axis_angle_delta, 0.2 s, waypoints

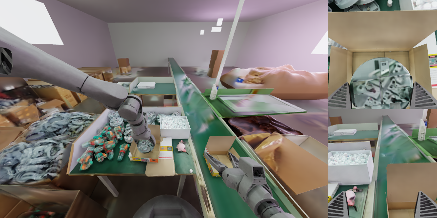R 335 -254 187, 92 1 -40, -1 -100 -4, 119. L 442 144 138, 24 -2 -97, -10 -99 0, 106. Base. Camera 48 25 653, 84 0 -54, 0 -100 0

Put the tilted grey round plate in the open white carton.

right position: 0.0 0.0 0.0
left position: 0.2 0.0 -0.2; gripper: 10.0
base: 0.0 0.0 0.0
